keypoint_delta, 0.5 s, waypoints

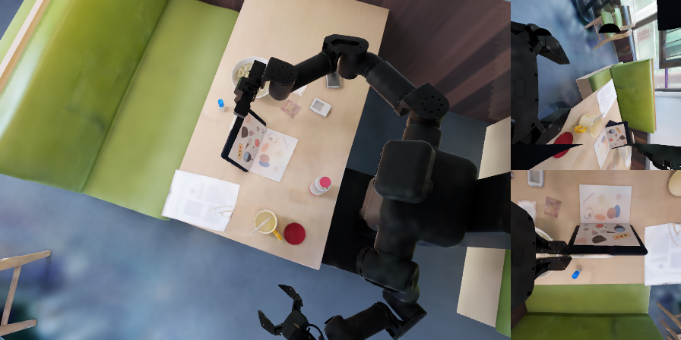R -56 1115 528, -19 98 7, -92 -20 34, 5. L 44 1150 -218, -63 57 52, 65 2 76, 108. Camera 1290, 0 98 22, 100 0 0

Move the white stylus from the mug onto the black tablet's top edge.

R618441475429480512439473488
